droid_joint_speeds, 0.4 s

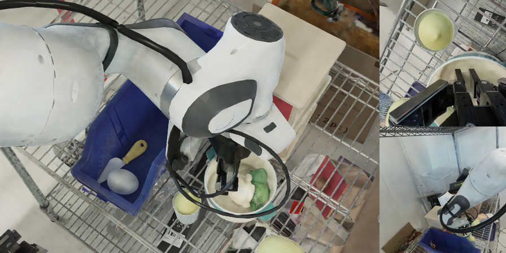R joints 17 58 -26 -82 18 121 40, 655 -55 51, -23 -10 -97, 75 61 -24, 14. Camera 357 -240 917, 35 31 -88, 66 -75 0

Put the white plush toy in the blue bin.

[0.34, -0.65, -0.14, -0.53, 0.04, 0.21, 0.32, 1.00]
